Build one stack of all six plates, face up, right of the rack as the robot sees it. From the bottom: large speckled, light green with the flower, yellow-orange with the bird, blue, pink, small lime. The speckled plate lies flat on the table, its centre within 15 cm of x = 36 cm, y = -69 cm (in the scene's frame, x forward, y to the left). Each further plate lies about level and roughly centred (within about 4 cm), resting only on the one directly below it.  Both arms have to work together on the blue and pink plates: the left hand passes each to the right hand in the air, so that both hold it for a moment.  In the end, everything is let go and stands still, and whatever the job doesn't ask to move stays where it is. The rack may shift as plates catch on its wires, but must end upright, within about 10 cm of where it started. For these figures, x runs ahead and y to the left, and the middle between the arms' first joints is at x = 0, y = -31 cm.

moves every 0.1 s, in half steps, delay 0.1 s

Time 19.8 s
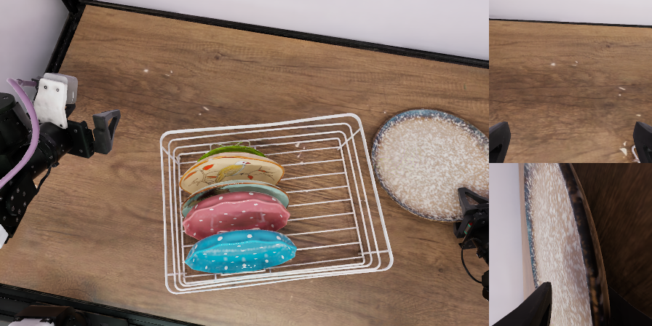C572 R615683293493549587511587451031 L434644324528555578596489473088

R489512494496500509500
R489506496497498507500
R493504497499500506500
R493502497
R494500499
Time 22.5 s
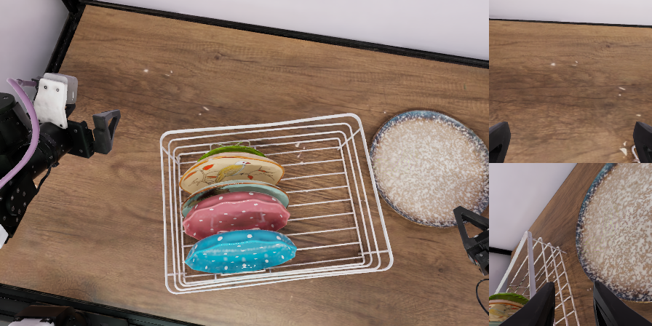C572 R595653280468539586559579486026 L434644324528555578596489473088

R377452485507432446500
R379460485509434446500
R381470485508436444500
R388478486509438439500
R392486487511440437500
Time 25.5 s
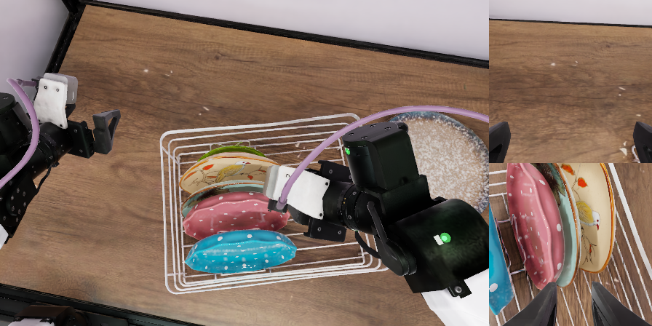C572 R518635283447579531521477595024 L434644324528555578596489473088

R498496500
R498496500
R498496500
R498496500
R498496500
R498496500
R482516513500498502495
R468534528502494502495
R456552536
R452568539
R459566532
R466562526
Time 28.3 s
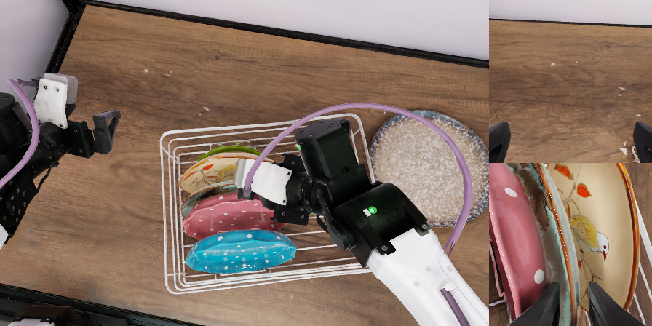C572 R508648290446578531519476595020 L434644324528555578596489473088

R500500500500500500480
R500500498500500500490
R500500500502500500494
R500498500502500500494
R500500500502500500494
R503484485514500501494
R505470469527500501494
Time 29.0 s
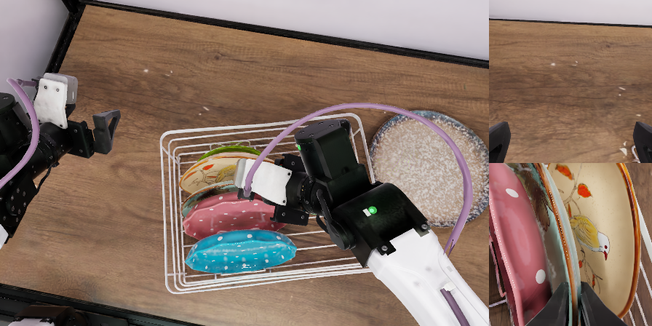C572 R508648289446578531519476595007 L434644324528555578596489473088

R503452469531500503494
R500434478527498501494
R500418498516498501494
R498400511513498504494
R496374523509498504494
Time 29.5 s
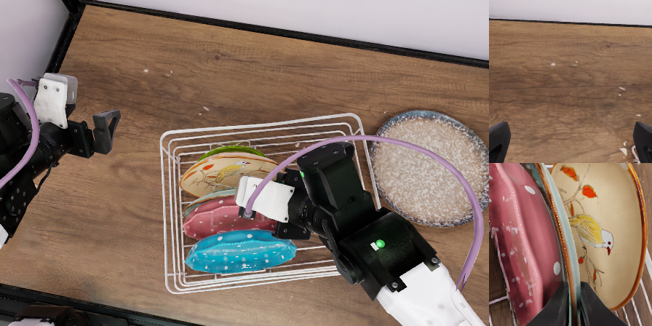C572 R509646286448576538520467592007 L434644324528555578596489473088

R492356536506496509494
R496360547502494510494
R507370550500496512494
R529386548501500516494
R541400537504500520494
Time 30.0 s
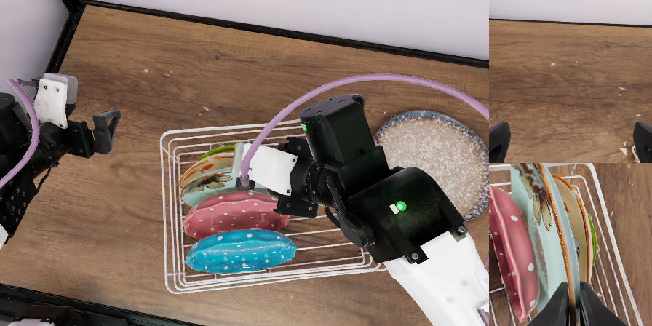C572 R510631292450580534519472594006 L434644324528555578596489473088

R532426519506496519494
R513442504505494517494
R489448496507490515494
R481446497511488516494
R480442500511490516494
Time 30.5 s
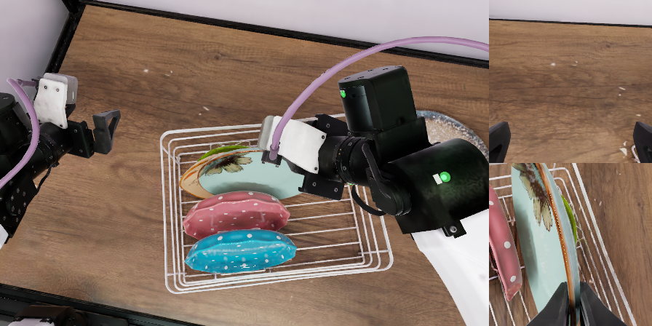C572 R517627296451580534524475594006 L434644324528555578596489473088

R480438502513490518494
R480442500513490516494
R484458499510492512494
R489474498506496509494
R496484499505498505494
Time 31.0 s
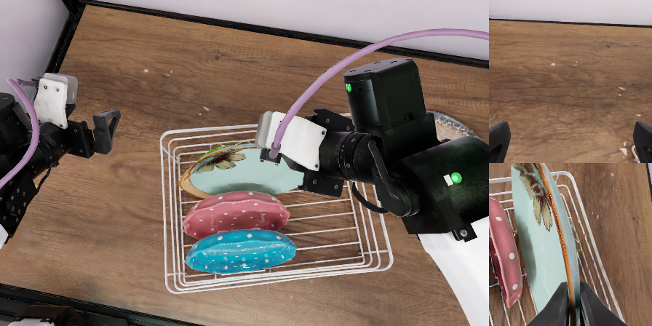C572 R515622296445576534521473594006 L434644324528555578596489473088

R498484502505500503494
R501486504507500503494
R501486504
R502490502
R504492499
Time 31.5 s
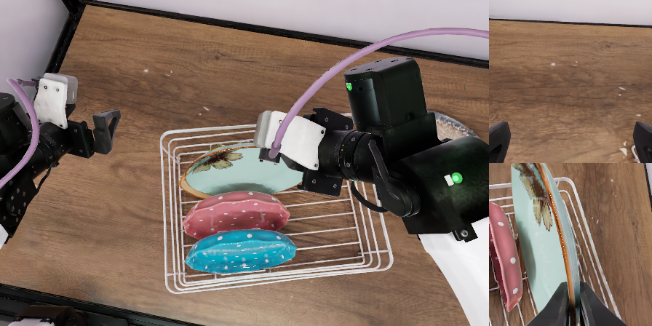C572 R514621296443575534521473594006 L434644324528555578596489473088

R504494497
R504498497
R504504499
R502508500
R502510502
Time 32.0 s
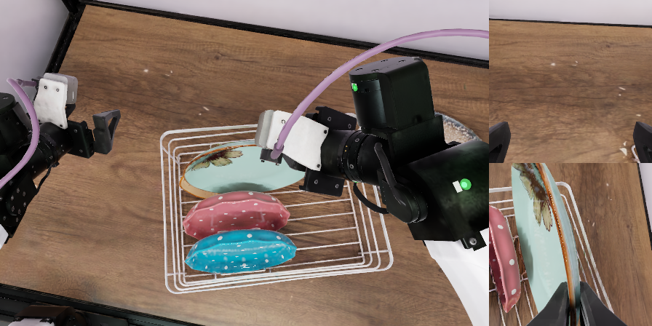C572 R514619296443574536521471593006 L434644324528555578596489473088

R502510500
R502510500
R502510500
R500508500
R500506500
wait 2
R532500507496502503494
R565498511496504509494
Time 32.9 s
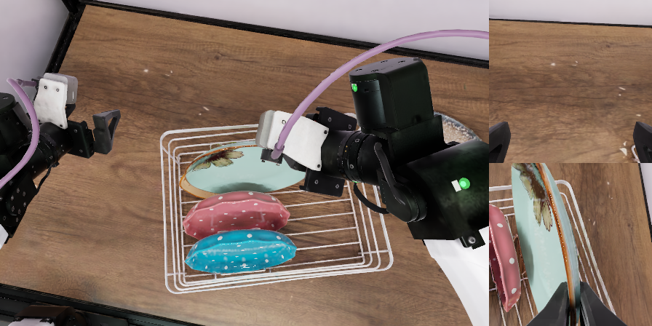C572 R514619296443574536521471593006 L434644324528555578596489473088

R615492516493506516494
R647490514489506520494
R658488500487508527494
R660488498489512530494
R630502489483526540494
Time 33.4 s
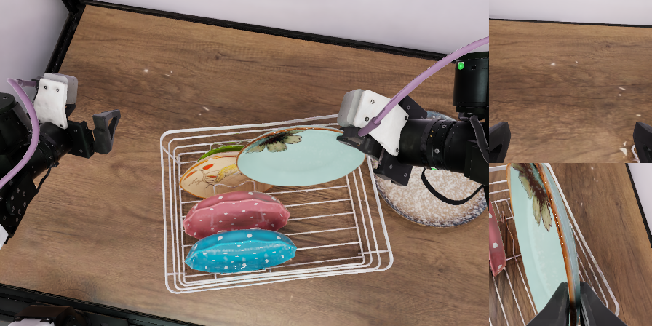C572 R541619301440570539534478592006 L434644324528555578596489473088

R590518472475534551494
R553536458464542561494
R537532457463550568494
R541516468468558571494
R551510481470564570494
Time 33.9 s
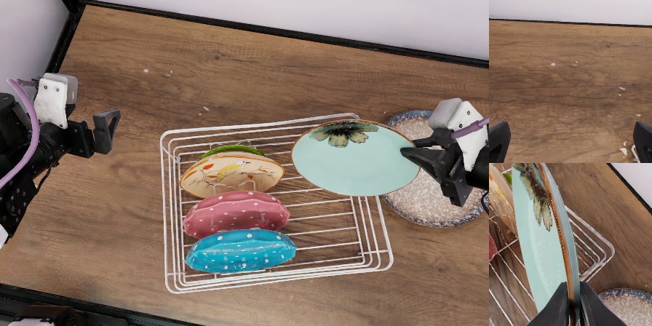C572 R564627298439562549562500578006 L434644324528555578596489473088

R554510486470566570494
R553514490468564571494
R551516491466564573494
R553514490466564573494
R554514492468566573494
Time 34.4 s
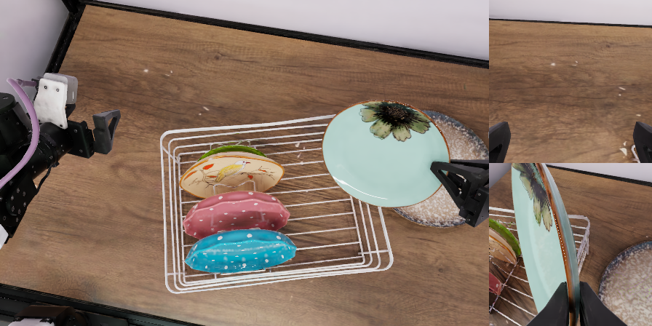C572 R578633294447553566585534541006 L434644324528555578596489473088

R554512492468566571494
R552514495470566570494
R556516496470566568494
R560526497467570567494
R567538498467572565494
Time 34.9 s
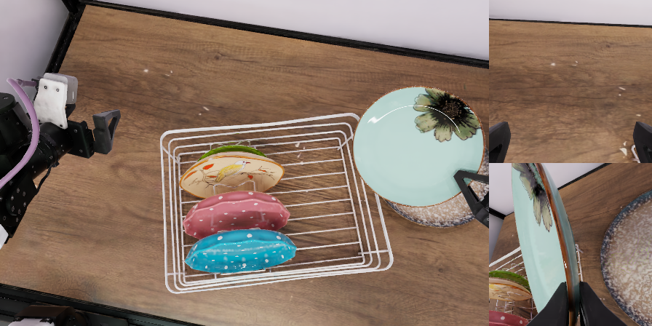C572 R590638292459549577574567497006 L434644324528555578596489473088

R569558498464574561494
R571572497464574561494
R565602501467570555494
R562628505470566550494
R550642509475554541494
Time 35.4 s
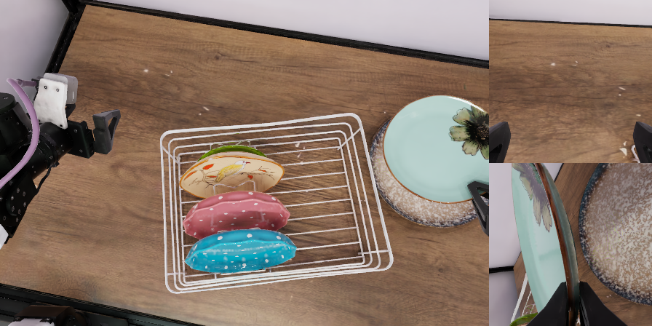C572 R600650289475554581539582457006 L434644324528555578596489473088

R539638511481542530494
R533598514491530518494
R528562519499520506494
R524526522504512501494
R520510519506508499494
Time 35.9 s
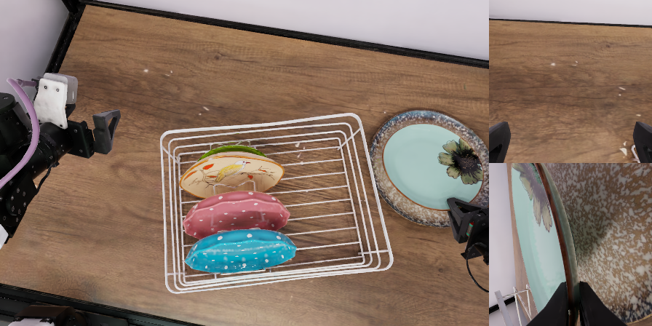C572 R604672288481561577514579441006 L434644324528555578596489473088

R513506514504506499494
R510510508
R507514505
R505516503
R505516503
